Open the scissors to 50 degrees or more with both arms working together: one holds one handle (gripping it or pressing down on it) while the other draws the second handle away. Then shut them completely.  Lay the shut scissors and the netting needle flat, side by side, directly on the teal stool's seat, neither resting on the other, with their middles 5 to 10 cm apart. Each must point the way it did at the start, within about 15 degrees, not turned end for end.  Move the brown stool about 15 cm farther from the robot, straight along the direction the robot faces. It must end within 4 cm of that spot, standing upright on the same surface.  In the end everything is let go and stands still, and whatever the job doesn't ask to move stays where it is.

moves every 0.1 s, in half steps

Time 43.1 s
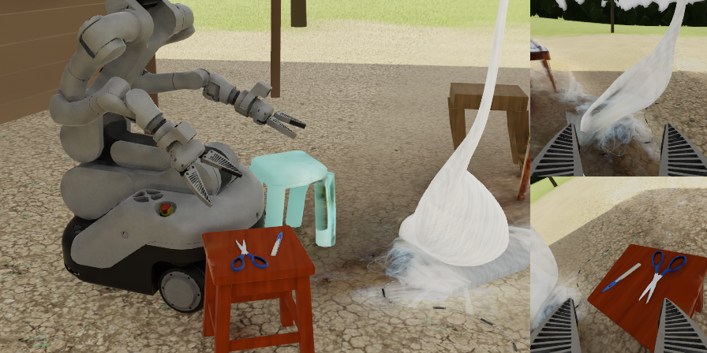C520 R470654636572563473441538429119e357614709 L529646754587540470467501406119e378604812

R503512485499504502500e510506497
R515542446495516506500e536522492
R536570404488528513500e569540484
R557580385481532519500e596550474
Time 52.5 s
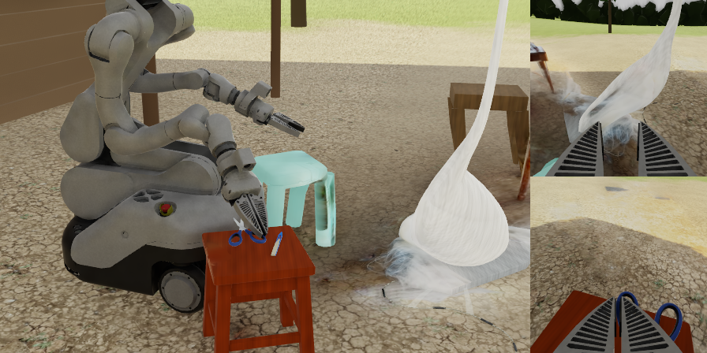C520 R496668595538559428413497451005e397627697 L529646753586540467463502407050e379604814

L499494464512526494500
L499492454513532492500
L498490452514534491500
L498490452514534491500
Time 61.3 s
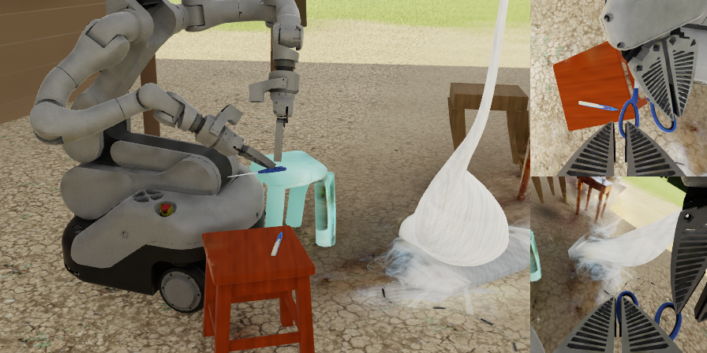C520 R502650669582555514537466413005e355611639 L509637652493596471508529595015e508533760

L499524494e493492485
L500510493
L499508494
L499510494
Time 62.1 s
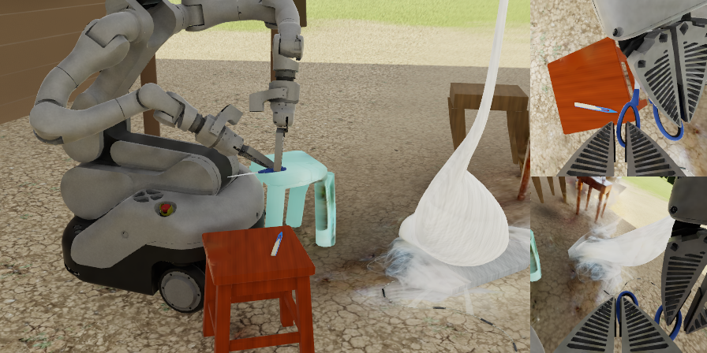C520 R502650669582555514537466413005e355611639 L509644651493596472508529595015e507533756

L501502496
hold
hold
hold
hold
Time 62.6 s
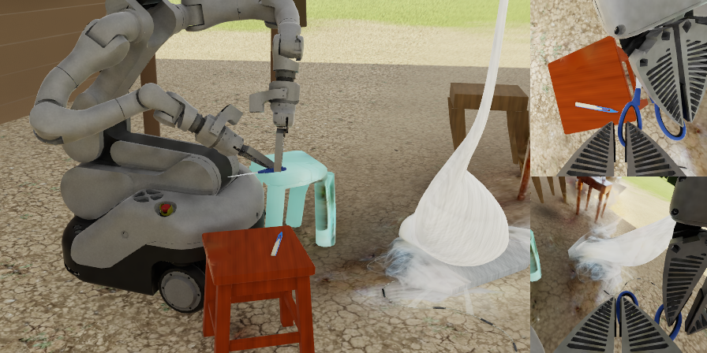C520 R502650669582555514537466413005e355611639 L509644650493596472508529595015e507533756

L500498500499502502486
L500498500499502502486
L500500500500500500494
L500500500500500500494
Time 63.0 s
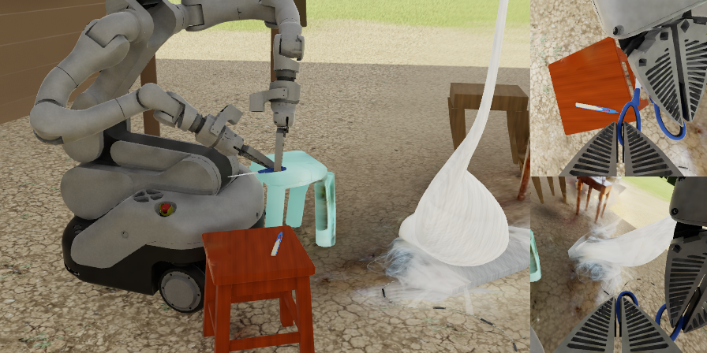C520 R502650669583555514537466413005e355611639 L509643650492595471509529595007e506533755

L500500500500500500494
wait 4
L496498495500508497494
L493498490502518494494
L489496484503524492494
L489496482503528492494
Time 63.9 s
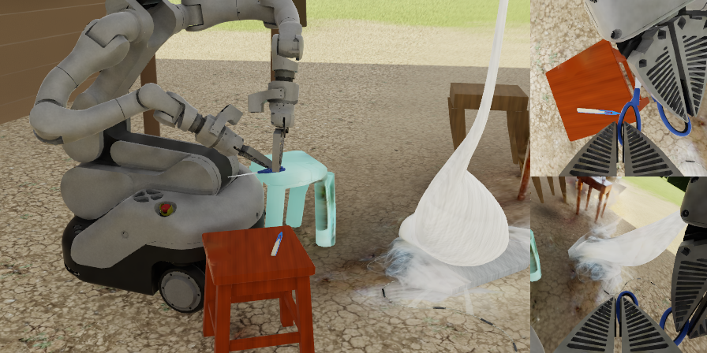C520 R502650669582555514537466413005e355611639 L508643648492596473521528594007e505532751

L484494481504532491494
L483494480506532489494
L480496480506534489494
L478494479506536489494
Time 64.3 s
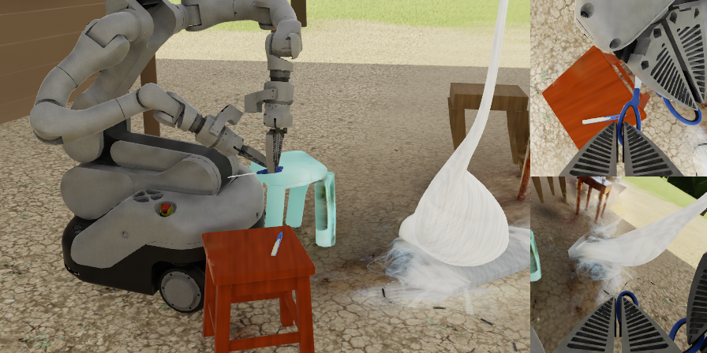C520 R502650669582555514537466413005e355611639 L505642644494597478544522587007e500532742

L477496481504536491494e462488447
L479496485504532491494e463488453
L486494489502520494495
L487496491502516494495
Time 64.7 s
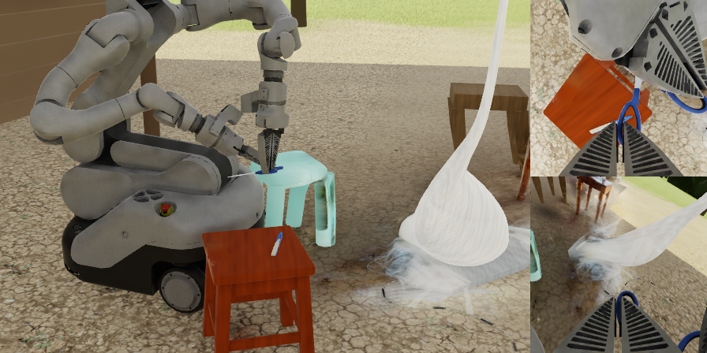C520 R502650669582555514537466413005e355611639 L501642641495598482560517578007e494532734

L489498492502516494495
L488498493501516496495
L491498496501512496495
L491498496502512497495
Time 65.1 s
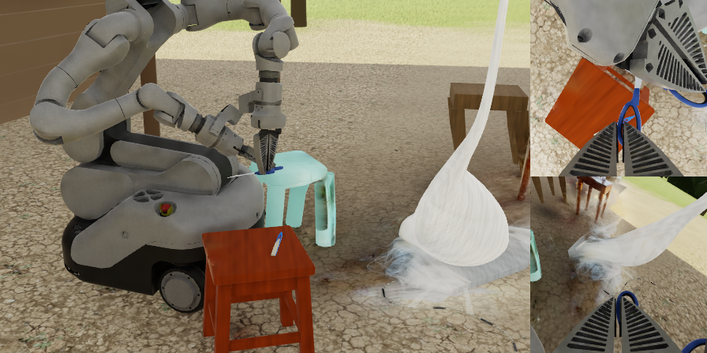C520 R502650669582555514537466413005e355611639 L499642640497599483568514572007e491532731

L489498494502514497495
L489498494501514496495
L492498497500510497494
L496498499
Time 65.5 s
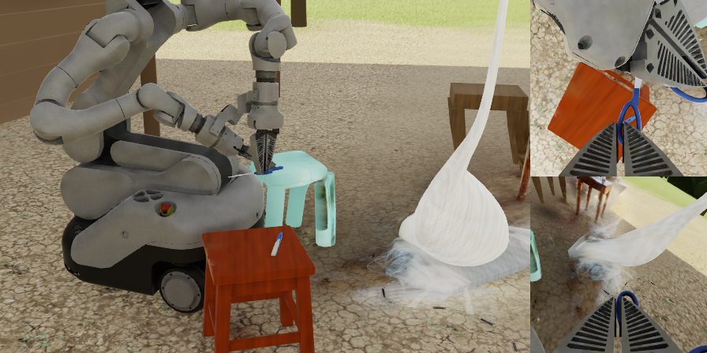C520 R502650669582555514537466413005e355611639 L498642639498599484573512567007e489532728

hold
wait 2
L504498501500492503495
L510498503499484504495
L515500506497478508495
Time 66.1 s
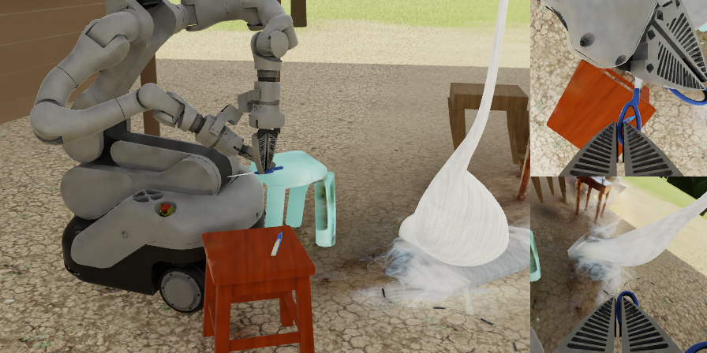C520 R502650669583555514537466413005e355611639 L499642640497599484569514571007e491532730

L517502510497474508495
L521502513496470509495
L519502514496470509495
L521502515496468509495
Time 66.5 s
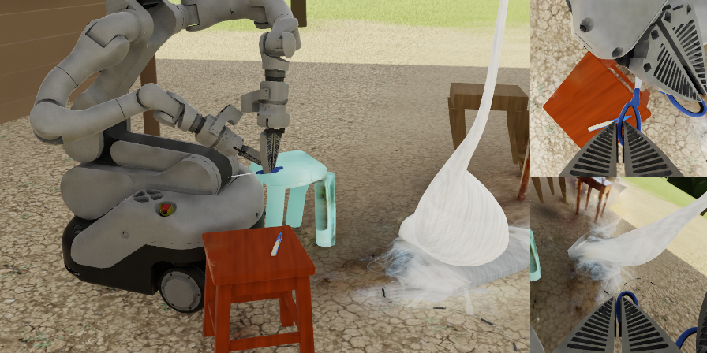C520 R502650669582555514537466413005e355611639 L503642642494598480552520583007e497531738

L520502517494466511495
L520502520494466511495
L519502521494464511495e521488545
L518504523494464511495e521488545
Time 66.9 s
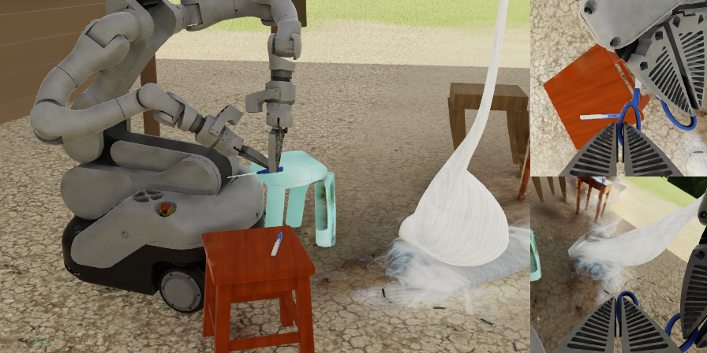C520 R502650669582555514537466413005e355611639 L507643647493597475529526592007e502530747

L518502523494464511495
L515504523496466512495
L515504523494466511495
L511504523496466509495
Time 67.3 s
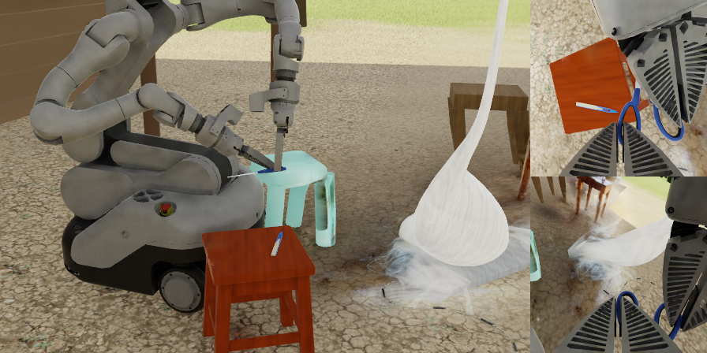C520 R502650669582555514537466413005e355611639 L509644651492595470507530595007e506529755

L509506522497470508495
L505504514498482506495
L503502512498486506495
L503504512498484506495
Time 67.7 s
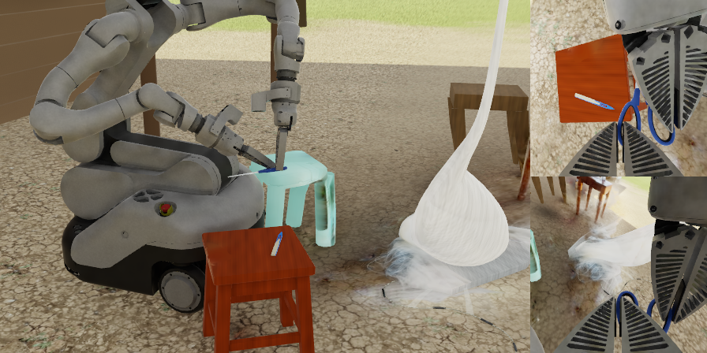C520 R502650669583555514537466413005e355611639 L511644654493594467491532594007e507529761

L503506512498484506495
L501504508498488503495e507512520
L501504508498490503495e506512519
L501506513499488504495
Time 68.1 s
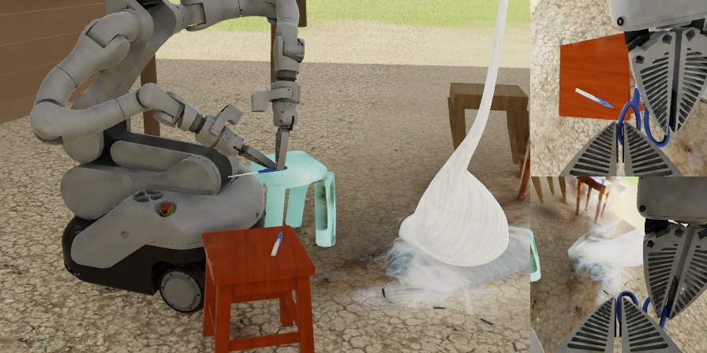C520 R502650669583555514537466413005e355611639 L511645656493593465482533593007e508530765

L501506513499486504495
L501504508500490503495
L499504504
L498504503
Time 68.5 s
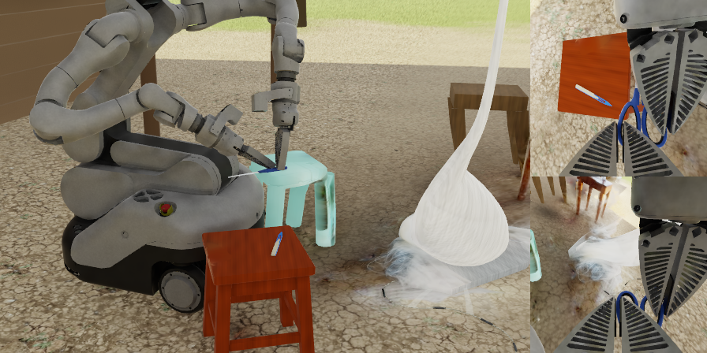C520 R502650670582555514537466413005e355611639 L512645657494593464476533591007e509530767

L499502502
hold
L498502503
hold
hold
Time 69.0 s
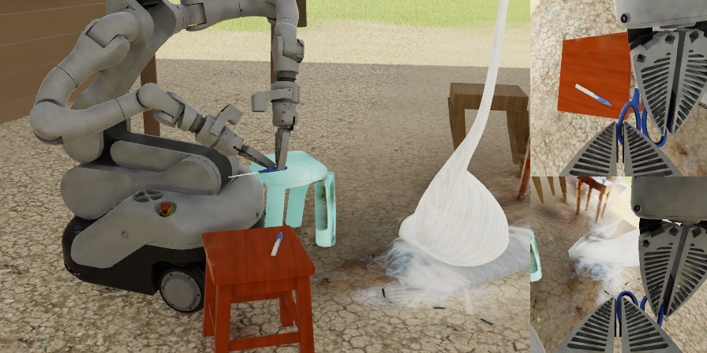C520 R502650670582555514537466413005e355611639 L512645657494593464476533591007e509530767

R500500500498500499514
R500500500498500499511
R500500500500500500508
hold
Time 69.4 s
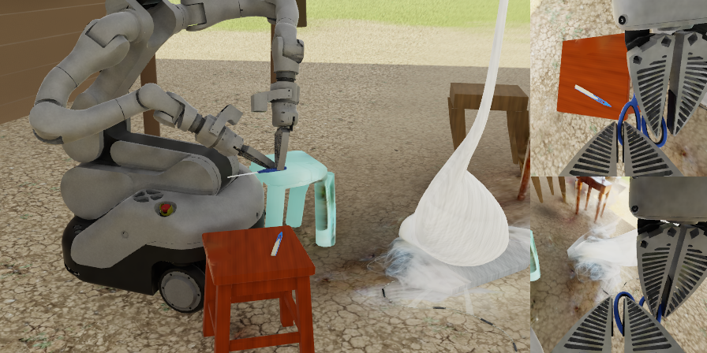C520 R502650669583555513537466413014e355611639 L511645658493593464475533591007e509531767

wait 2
R496496502
R493490502
R487484501
R483480500
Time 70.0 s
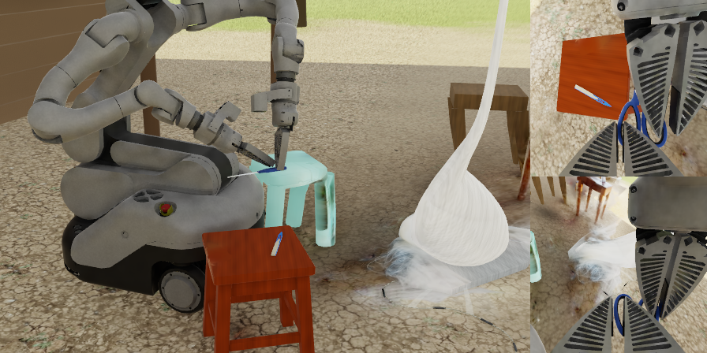C520 R500647670583554514537466414014e354611639 L511645658493593464475533591007e509531767

R480480500
R479480502
R483488503
R484488501
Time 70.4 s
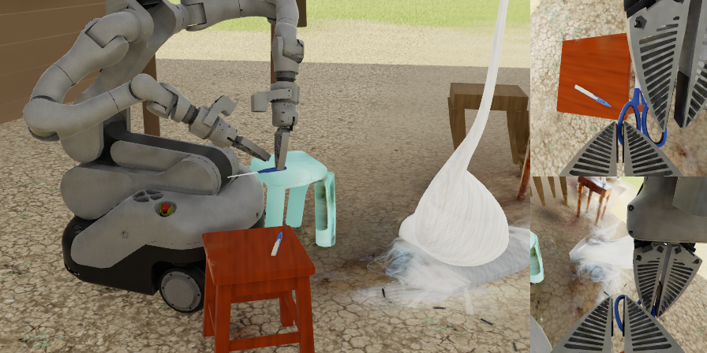C520 R498643670583554514537466414014e352610640 L511645658493593464475533591007e509531767

R483484500
R480480503
R482482501
R488492499
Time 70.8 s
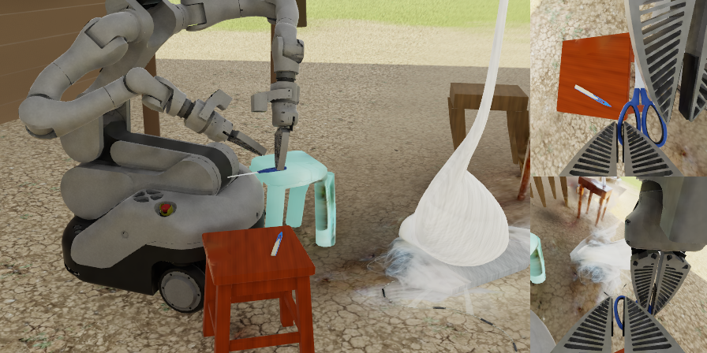C520 R494639670583554514537466414014e350609641 L511645658493593464475533591007e509531767

R494502501e500494493
Re504496491
R501498496
R501498496
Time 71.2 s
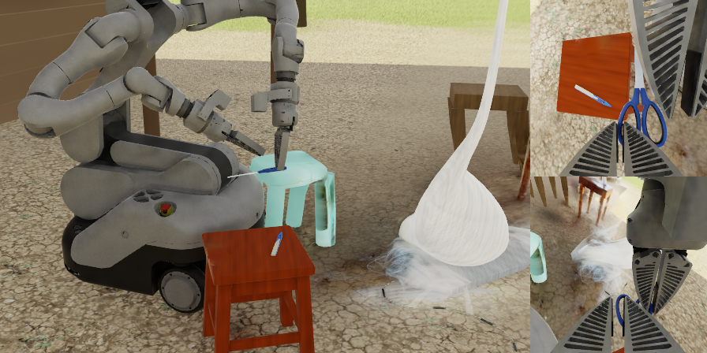C520 R494639670582555514537466413014e350608640 L511645658493593464475533591007e509531767

hold
hold
hold
L505504516501510498495
L511508533505520496495
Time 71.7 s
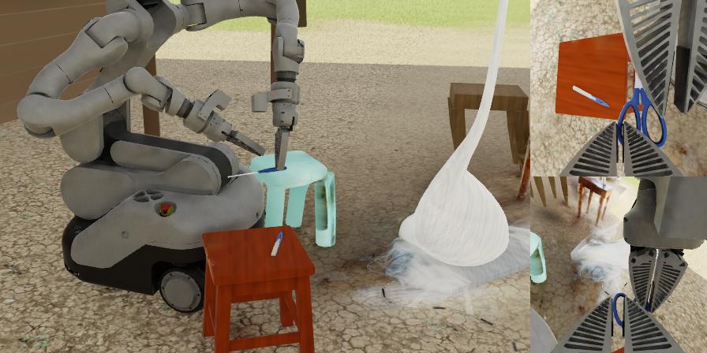C520 R494639670583555514537466413014e350608640 L511646660493594466480532593007e509531768

L518510550508528496495
L520510557506534495495
L522512561506536495495
L523512564509536494495
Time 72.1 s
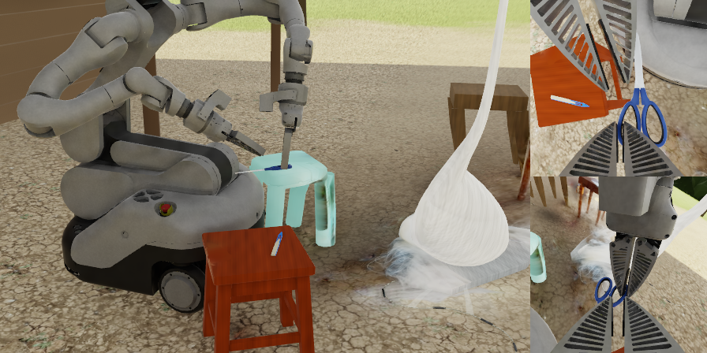C520 R494639670583555514537466413014e349608640 L515649670489596472502528596007e509531770

L521512565509536494495
L521510565509538494495e503510510
L520512567508536496495e503512510
L515516568507534498495
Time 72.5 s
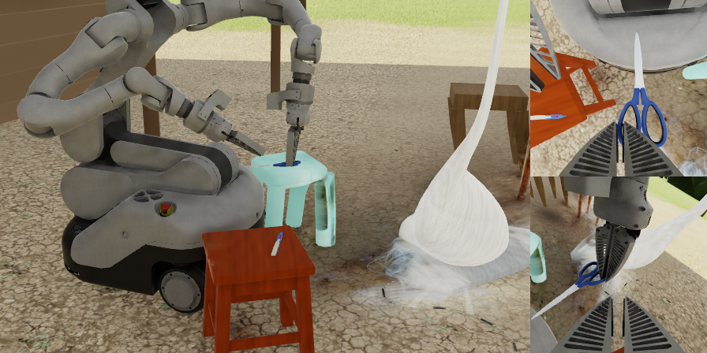C520 R494639670582555514537466413014e349608640 L520651685488598483532520593007e510532772

L510512547506522499495
L507510545506520499495
L509514562507526498495
L508512560506524499495
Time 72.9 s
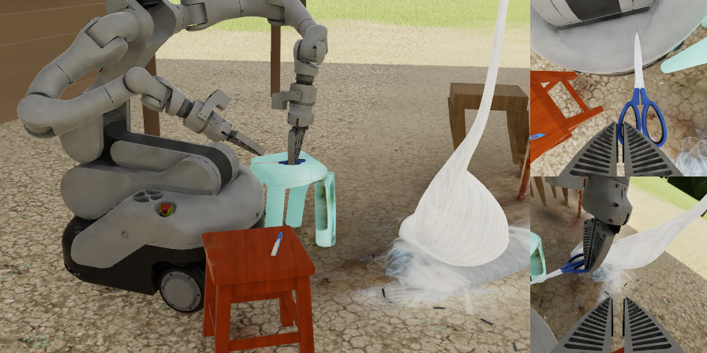C520 R494639670582555514537466413014e349608640 L522654696488599490548515587007e510532774

L508512560504522501495
L509514566506524499495
L508516570506524499495
L505514571504522501495
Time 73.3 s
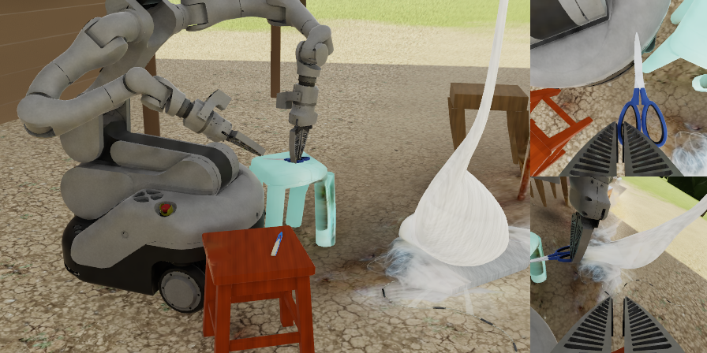C520 R494639670582555514537466413014e349608640 L524657710488599496562510578007e510533778

L502514571504520501495
L501512570504522501495
L495508541503514502495
L495508541502512504495
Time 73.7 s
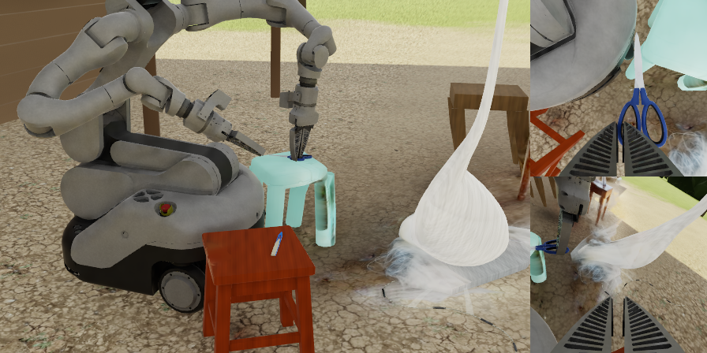C520 R494639670582555514537466413014e349608640 L526659721489599501571508570007e510535783

L500512557503516502495
L501516573506518502495
L494508542503512502495
L492508544502512504495
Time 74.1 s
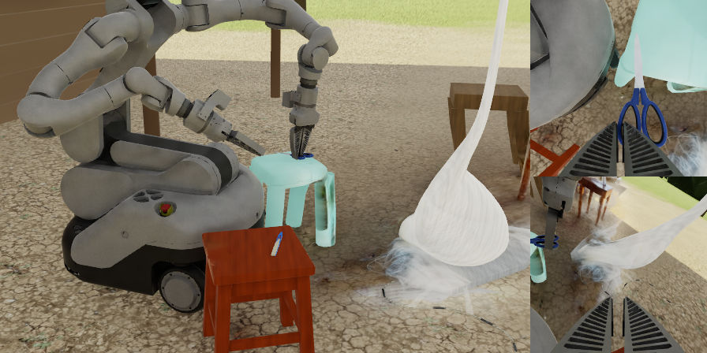C520 R494639670582555514537466413014e349608640 L527661732489599505578505562007e510537788

L499512559503516502495
L494516572505516504495e493502532
L492516568504516505495e493482522
L499506562503516502495
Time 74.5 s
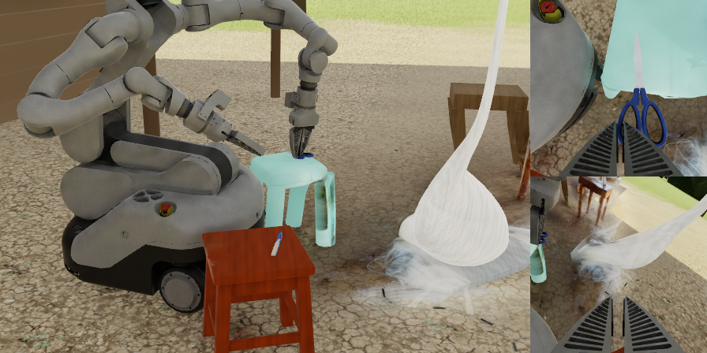C520 R494639670582555514537466413014e349608640 L527665745489599509584505554007e509537793

L502502558503516500495
L501506563503516502495
L500508564503516502495e491480523
L502506561504516501495
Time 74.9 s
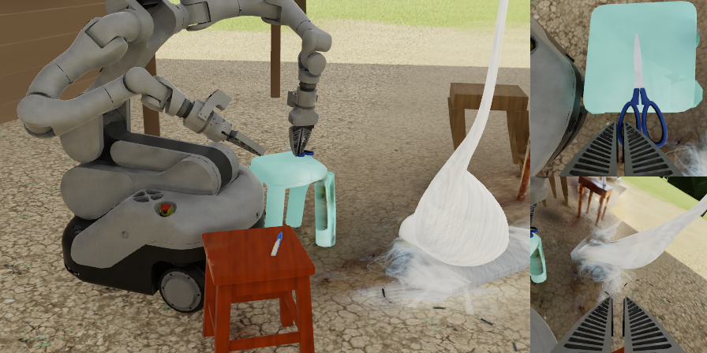C520 R494639670582555514537466413014e349608640 L528667760491599514591503541007e507533799

L504506555502516501495
L498508560503516502495
L492504538503508502495e492478507
L496502529502506501495e494470498
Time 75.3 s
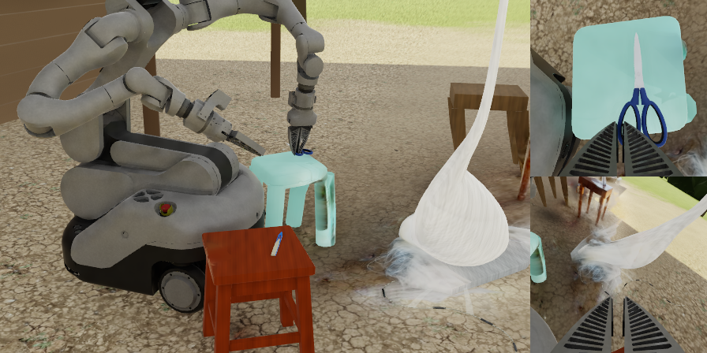C520 R494639670582555514537466413014e349608640 L527670770490598517594503534007e506532803

L513498527498510499495
L509500529500510500495
L501502523500506500495
L500502517500506500495e496474489
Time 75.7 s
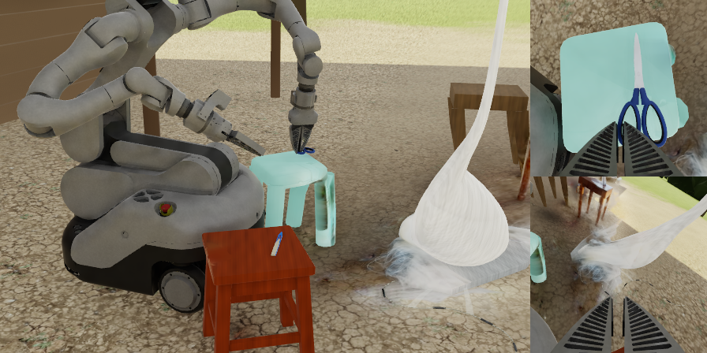C520 R494639670582555514537466413014e349608640 L528671778492598519596503527007e504529805

L498502516e499468482
L512492501498504499495
L509494502
L504498508500504500495
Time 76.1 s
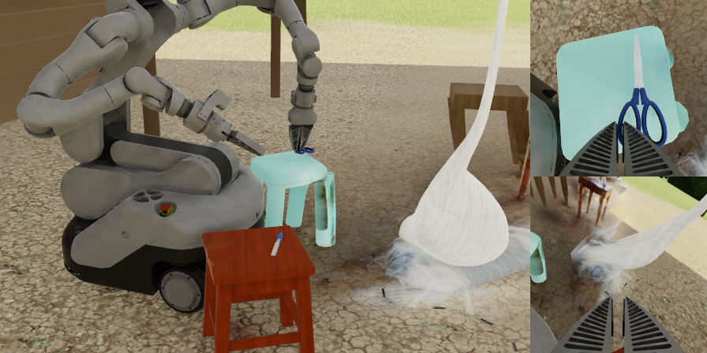C520 R494639670582555514537466413014e349608640 L529671780493598519597503524007e504525802

L502500511
L498500509e499482484
L498500509500502500495e500480480
L514494498
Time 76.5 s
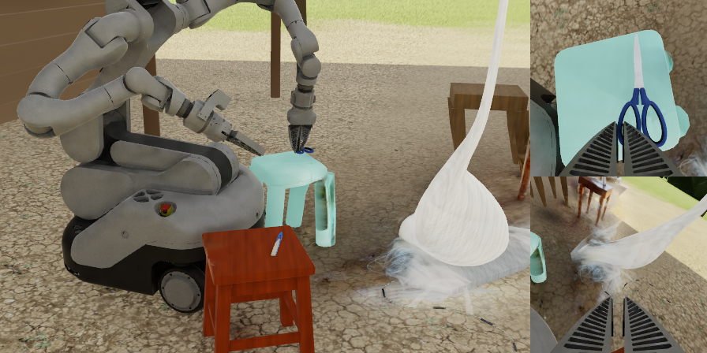C520 R494639670582555514537466413014e349608640 L528672782492598519597503523007e504523801

L507496498
hold
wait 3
L499512504
L497524508
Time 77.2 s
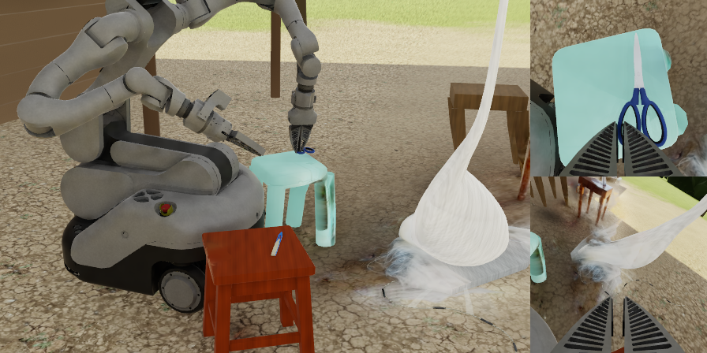C520 R494639670582555514537466413014e349608640 L529673782493598519597502522007e504523801

L497534510
L497536510
L497532510e511516486
L497526508e509512484
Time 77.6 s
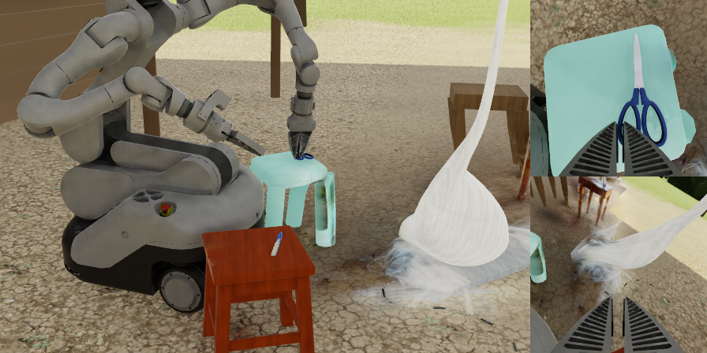C520 R494639670582555514537466413014e349608640 L529679784493598519597502522007e505526800

L501520498
L500518500
L497514500
L498512499
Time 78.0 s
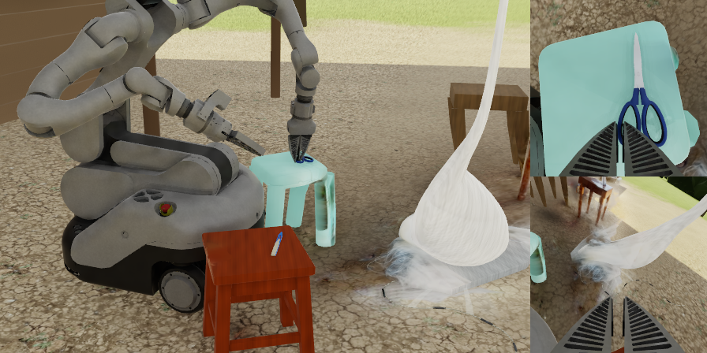C520 R494639670582555514537466413014e349608640 L529682784493598520597502522007e506528798

L498510499
L498508499
L501506498
L501506498
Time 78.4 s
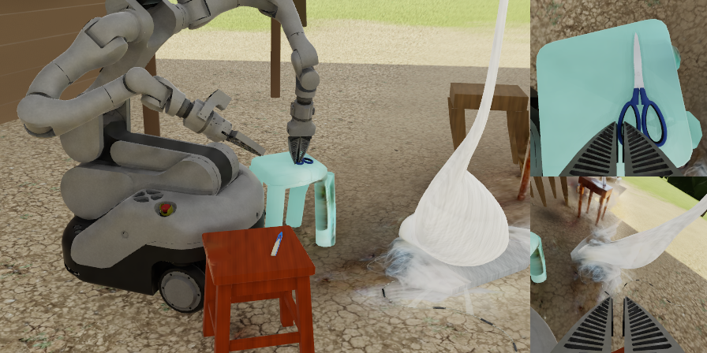C520 R494639670582555514537466413014e349608640 L528683784493598520597502522007e506529798

L500508497
L500506497
hold
hold
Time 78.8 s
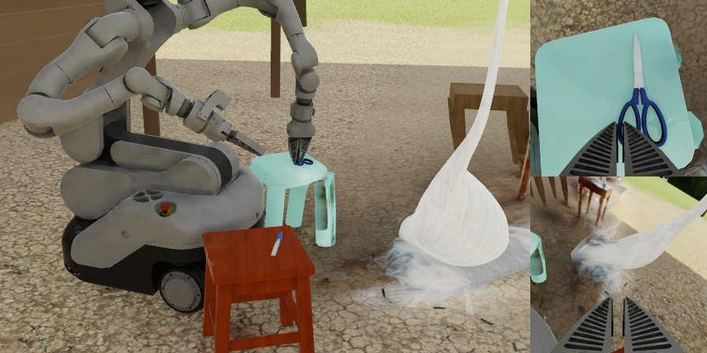C520 R494639670582555514537466413014e349608640 L528684784493598520597502522007e507530798

hold
R500500500500500500540 L501500498500500500514
R500500500500500500540 L501500498500500500510
R500500500500500500540 L501500498500500500508
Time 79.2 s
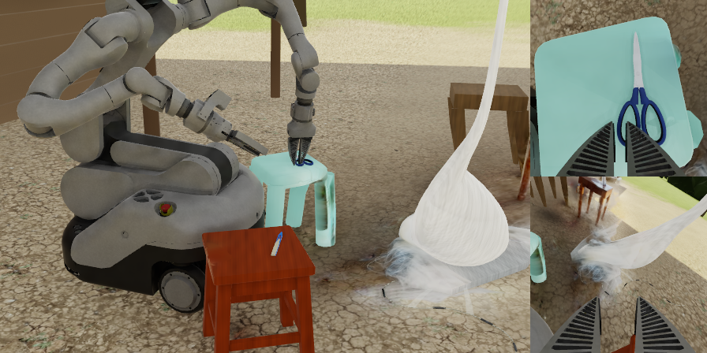C520 R494639670582555514537466413056e349608640 L529684784493598520597502522015e507530798

R500500500500500500526
R500500500500500500513
hold
hold
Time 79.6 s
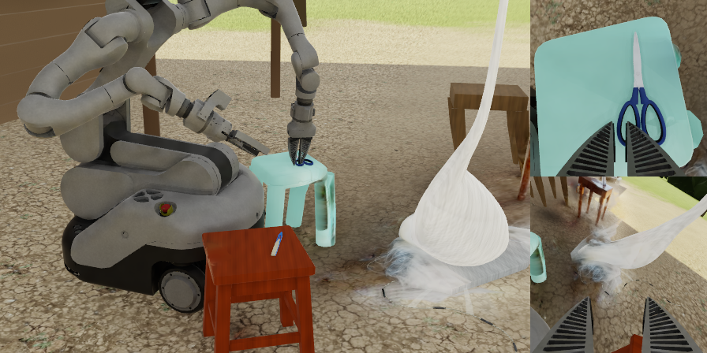C520 R494639670582555514537466413074e349608640 L529684784493598520597502522015e506529798

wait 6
L500494500
L498488499
L500460497
L498434499
L503430500
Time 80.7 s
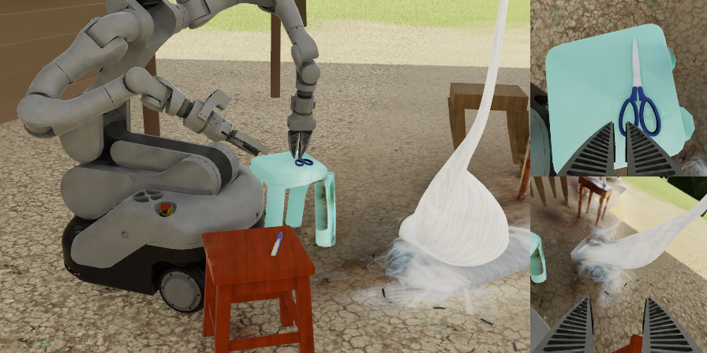C520 R494639670582555514537466413074e349608640 L529676783493598519597503522015e505524799

L504436501
L503462502
L503484502
L498496506
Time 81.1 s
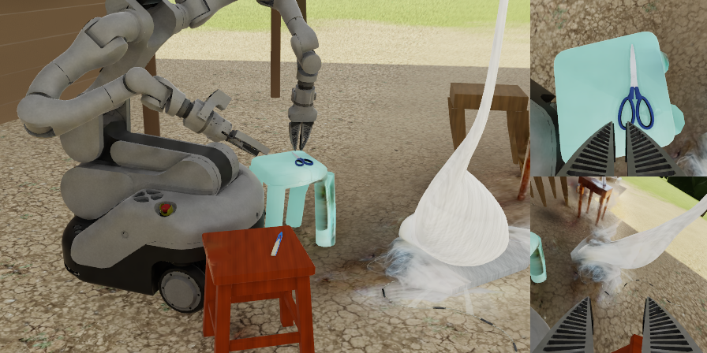C520 R494639670582555514537466413074e349608640 L529669782493598519597502522015e503520801

L498498506
L498500506
L498500506
L499500504
hold
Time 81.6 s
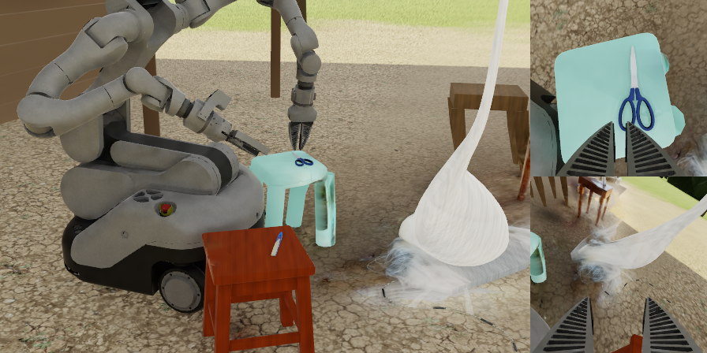C520 R494639670582555514537466413074e349608640 L529669783493598519597502522015e503520801

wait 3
R500506500e502502501
R501522496508500503500e498502506
R500542490517500507500e492502511
R498556476524500511500e486502519
